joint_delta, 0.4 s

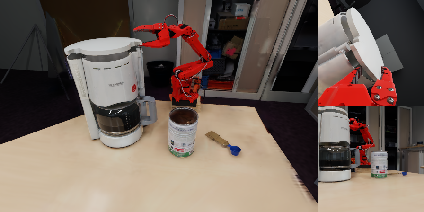R joints 61 -77 31 54 -27, 75 -154 315, 48 -87 -13, -39 -34 86, 33. Camera 631 7 453, -81 -15 -57, -17 99 -2

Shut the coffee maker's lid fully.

R489512305633506517
